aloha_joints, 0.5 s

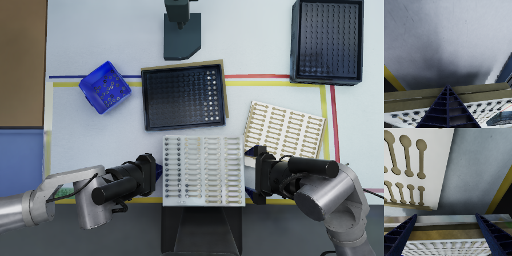R joints 5 -33 13 -128 -48 91 31, 192 -152 46, 0 32 -95, -100 2 1, 103. L joints -38 70 -75 -131 45 46 -77, 197 120 45, 7 -35 -93, 100 -1 8, 0. Camera 300 5 765, 4 3 -100, 0 -100 -3
[-0.659, 1.229, -1.303, -2.290, 0.778, 0.802, -1.346, 0.00, 0.086, -0.576, 0.221, -2.234, -0.833, 1.583, 0.540, 1.00]

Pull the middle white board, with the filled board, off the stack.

[-0.575, 1.346, -1.278, -2.257, 0.882, 0.626, -1.174, 0.00, 0.005, -0.481, 0.390, -2.218, -0.728, 1.567, 0.629, 1.00]
